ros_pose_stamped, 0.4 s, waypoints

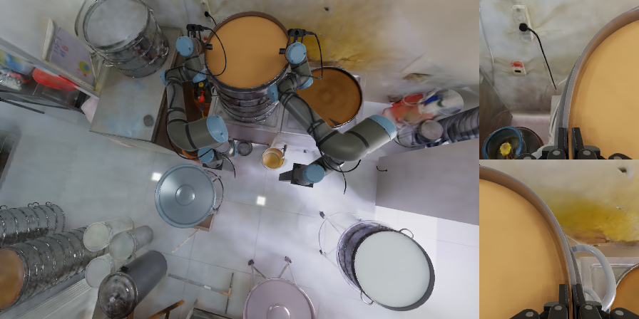R 666 -71 476, 71 2 -70, 3 -100 0, 8. L 647 440 477, 71 3 -70, 4 -100 0, 7. Camera -118 -3 1308, 12 12 -99, 19 -98 -10
right_pose: {position: {x: 0.6658, y: -0.0713, z: 0.4756}, orientation: {x: -0.923, y: -0.015, z: -0.385, w: 0.007}}
right_gripper: {position: 0.0077}
left_pose: {position: {x: 0.6465, y: 0.4404, z: 0.4771}, orientation: {x: -0.923, y: -0.020, z: -0.385, w: 0.010}}
left_gripper: {position: 0.0074}

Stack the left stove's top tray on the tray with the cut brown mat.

right_pose: {position: {x: 0.6655, y: -0.0765, z: 0.5201}, orientation: {x: -0.924, y: -0.016, z: -0.383, w: 0.007}}
right_gripper: {position: 0.0003}
left_pose: {position: {x: 0.6465, y: 0.4346, z: 0.5213}, orientation: {x: -0.923, y: -0.019, z: -0.383, w: 0.008}}
left_gripper: {position: 0.0000}
